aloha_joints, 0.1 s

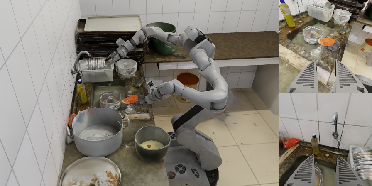R joints -60 -65 27 -126 88 -58 -17, 592 -313 272, 82 23 -53, 27 -96 0, 70. L joints 96 83 -37 -144 -73 44 -19, 333 76 155, 26 -66 -70, -88 -46 10, 61. Camera 517 1574 1254, -8 -82 -56, -100 10 0
[1.668, 1.447, -0.652, -2.522, -1.272, 0.762, -0.325, 0.50, -1.049, -1.134, 0.474, -2.203, 1.529, -1.008, -0.294, 0.58]

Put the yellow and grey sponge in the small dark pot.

[1.055, 1.529, -0.056, -2.541, -1.355, 0.732, -0.259, 0.52, -1.049, -1.134, 0.474, -2.203, 1.529, -1.008, -0.294, 0.58]
